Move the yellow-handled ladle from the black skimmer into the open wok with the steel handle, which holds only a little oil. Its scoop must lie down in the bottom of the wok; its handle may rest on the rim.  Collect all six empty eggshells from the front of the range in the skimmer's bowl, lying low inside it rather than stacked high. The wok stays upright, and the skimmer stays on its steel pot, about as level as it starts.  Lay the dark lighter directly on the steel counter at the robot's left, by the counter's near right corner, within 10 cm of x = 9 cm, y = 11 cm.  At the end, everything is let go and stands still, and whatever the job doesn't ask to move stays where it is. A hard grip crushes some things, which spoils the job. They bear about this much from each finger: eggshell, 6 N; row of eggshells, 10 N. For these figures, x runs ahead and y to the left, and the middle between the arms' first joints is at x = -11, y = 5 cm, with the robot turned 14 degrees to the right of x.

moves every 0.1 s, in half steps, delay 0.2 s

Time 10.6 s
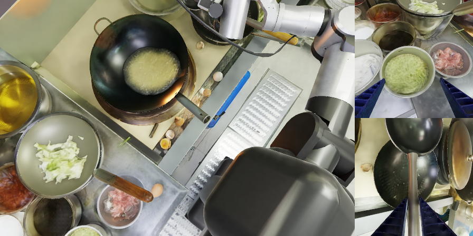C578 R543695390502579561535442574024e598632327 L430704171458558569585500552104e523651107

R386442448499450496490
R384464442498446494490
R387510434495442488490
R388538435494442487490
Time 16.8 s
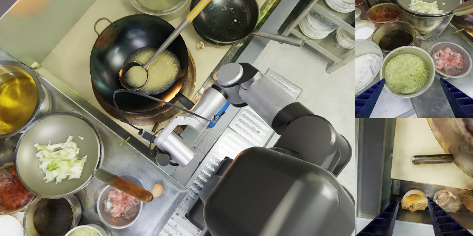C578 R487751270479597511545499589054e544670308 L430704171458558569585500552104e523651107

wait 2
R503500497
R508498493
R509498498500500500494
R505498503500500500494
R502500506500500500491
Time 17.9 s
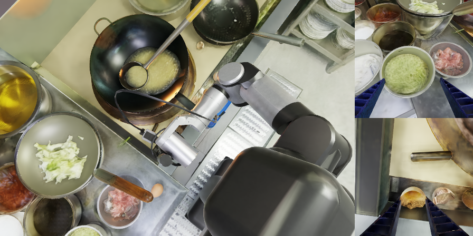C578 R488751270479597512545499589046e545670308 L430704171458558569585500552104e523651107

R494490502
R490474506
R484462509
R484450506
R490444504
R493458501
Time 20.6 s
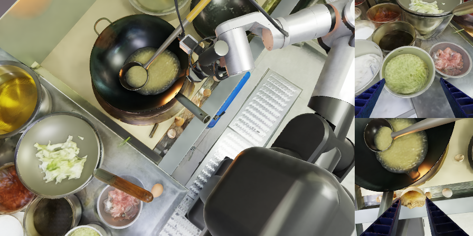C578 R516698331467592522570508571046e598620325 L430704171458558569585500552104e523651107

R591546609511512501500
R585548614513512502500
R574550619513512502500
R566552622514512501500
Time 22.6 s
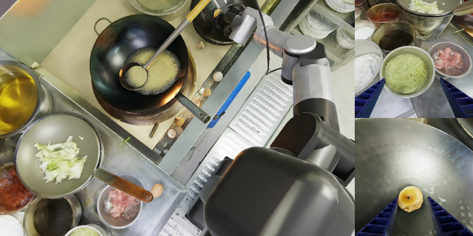C578 R548745422478568570582474551057e586659323 L430704171458558569585500552104e523651107

R502492496497498500500
R505486490
R510470475496494501500
R511460461491490502500
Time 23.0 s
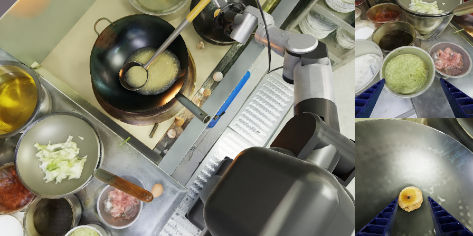C578 R549744422478568570582474551057e589657323 L430704171458558569585500552104e523651107

R515442434487482500500
R512434407483474496500
R507432386481466490500
R498436372478462487500
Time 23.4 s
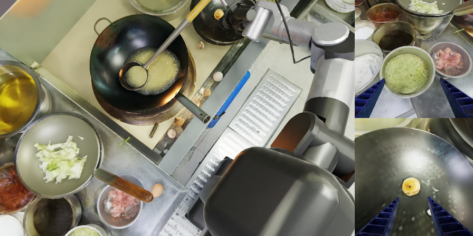C578 R552733412471573562577479560057e601643323 L430704171458558569585500552104e523651107

R488442367480460483500
R478444371481460482500
R459448374483462480500
R442448381487462482500
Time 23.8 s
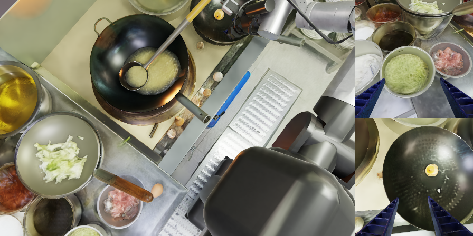C578 R551719387465583542555482581057e608616321 L430704171458558569585500552104e523651107

R420448387491462484494
R414452395493466482494
R399456399496466483489
R395458403498466486489
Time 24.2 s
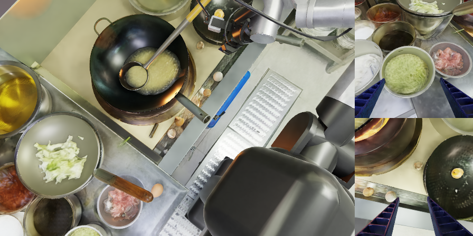C578 R540709362470592525529484594053e606609319 L430704171458558569585500552104e523651107

R391462401500464487489
R394464402501464486489e394618539
R401472392501462486489e372588526
R407476390502460487493
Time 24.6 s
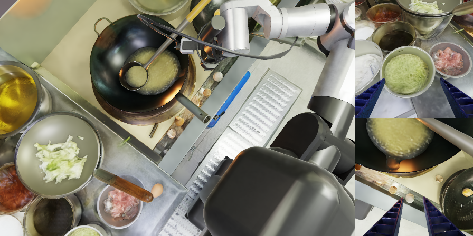C578 R520701342478596517503483598037e595627326 L430704171458558569585500552104e523651107

R420488384504456483500
R429498379506456482500
R438514376505454485500e373496475
R444524377505452485500e381488466
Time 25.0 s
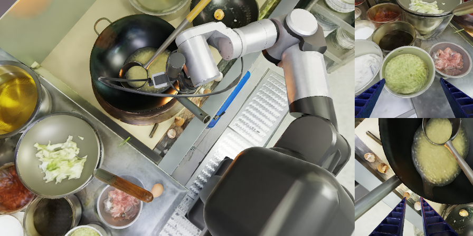C578 R502698318485598513471483594028e568640328 L430704171458558569585500552104e523651107

R450548387504450483500
R448568394501446486500
R448594418498448489500
R445608439496448490500e444520456
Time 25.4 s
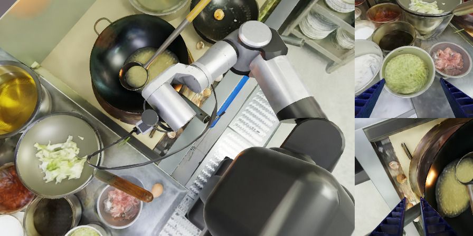C578 R490706293491599511437486577028e544642321 L430704171458558569585500552104e523651107

R451614471496456490500e459520462
R449608496499462490500
R466584503501480492500
R479556500505494493500
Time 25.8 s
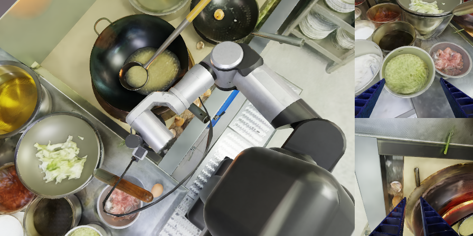C578 R478727282494600505412492548028e532648311 L430704171458558569585500552104e523651107

R490526501
R497508500
hold
hold
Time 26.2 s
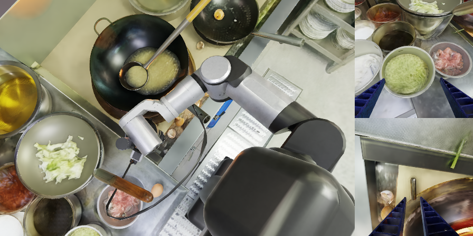C578 R474737282498600507409495542028e528653305 L430704171458558569585500552104e523651107

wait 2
R500508500
R501516502
R503536503
R503550503500502500500
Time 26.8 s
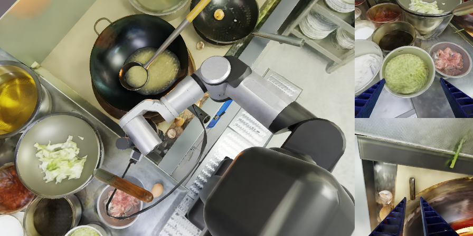C578 R474738282498600507409495542028e528653305 L430704171458558569585500552104e523651107

R505554503
R503552503
R503536503
R504520502
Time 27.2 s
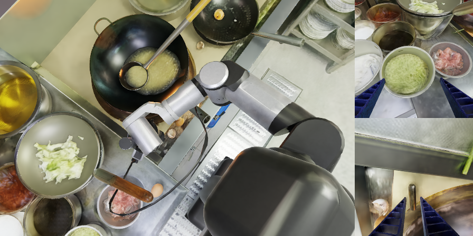C578 R473747283497600507410494543028e529657303 L430704171458558569585500552104e523651107

R500508500500500500494
R502504499500500500494
R502500499500500500489
R503500497500500500489
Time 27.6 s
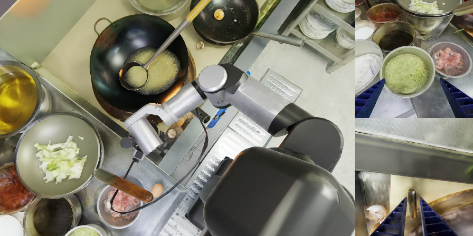C578 R474751283497600507410494543024e529659302 L430704171458558569585500552104e523651107

R502502499500500500490
R503502500500500500493
R503502500500500500495
R503500500500500500495
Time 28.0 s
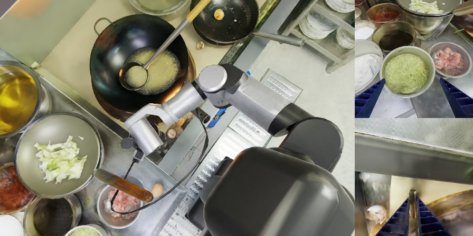C578 R474751283497600507410494543015e529659302 L430704171458558569585500552104e523651107

R501500502500500500504
R500502500
hold
R500492500
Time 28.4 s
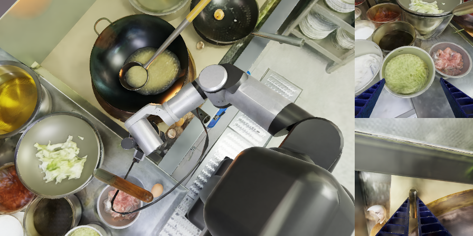C578 R474751283497600507410494543015e529659302 L430704171458558569585500552104e523651107

R502482499499500498500
R497454497
R489430496
R487440498
R492458497
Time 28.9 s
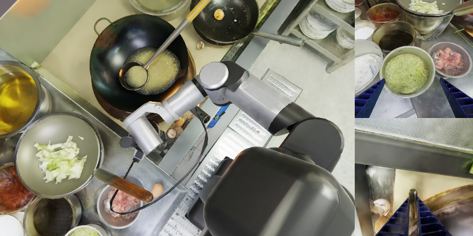C578 R475745283499600507410496543015e529657304 L430704171458558569585500552104e523651107

R496478498
R493490498
R497496500
R497496500
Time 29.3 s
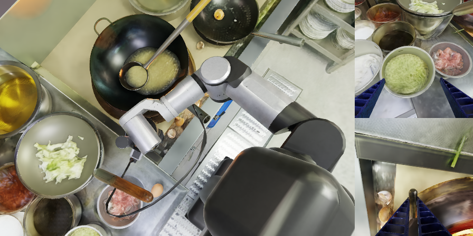C578 R474739283498600507410495543015e528653305 L430704171458558569585500552104e523651107

R497496500
R497496497
R497496497
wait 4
R508498485497494503500
R516496470495488504500
R534494436490478506500
